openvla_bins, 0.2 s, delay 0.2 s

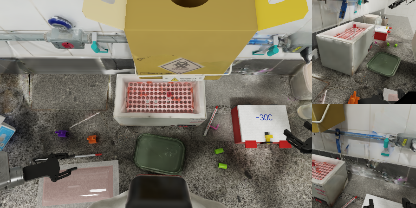R 426 78 581, -28 -57 77, 94 -34 8, 62. L -291 203 671, 82 -9 56, 33 88 -34, 36. Camera 845, 0 -29 -96

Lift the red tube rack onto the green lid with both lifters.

127 126 129 129 128 130 255 130 116 126 125 125 120 180
